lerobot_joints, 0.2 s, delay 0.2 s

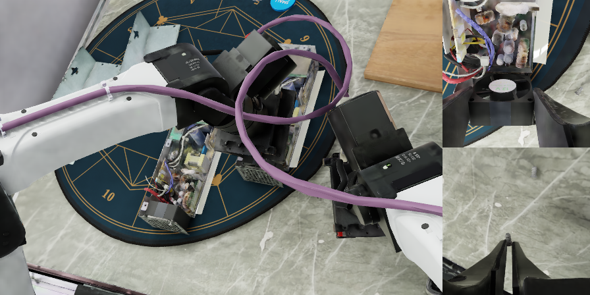R joints 29 77 46 -34 -12 20, 217 -132 70, 27 38 -88, 24 -92 -32, 5. L joints -46 121 99 -53 -14 -37, 323 1 63, 35 -3 -94, -13 -99 -2, 54. Camera 5 -206 701, 42 36 -83, 19 -93 -31
{"right_j1.pos": 28.6, "right_j2.pos": 77.2, "right_j3.pos": 46.1, "right_j4.pos": -34.0, "right_j5.pos": -12.0, "right_j6.pos": 20.4, "right_grip.pos": 6, "left_j1.pos": -45.7, "left_j2.pos": 120.7, "left_j3.pos": 99.0, "left_j4.pos": -52.9, "left_j5.pos": -13.6, "left_j6.pos": -36.5, "left_grip.pos": 62}

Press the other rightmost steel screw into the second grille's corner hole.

{"right_j1.pos": 28.5, "right_j2.pos": 77.1, "right_j3.pos": 45.8, "right_j4.pos": -33.9, "right_j5.pos": -12.2, "right_j6.pos": 20.4, "right_grip.pos": 0, "left_j1.pos": -45.9, "left_j2.pos": 119.6, "left_j3.pos": 98.4, "left_j4.pos": -52.2, "left_j5.pos": -13.7, "left_j6.pos": -36.4, "left_grip.pos": 48}
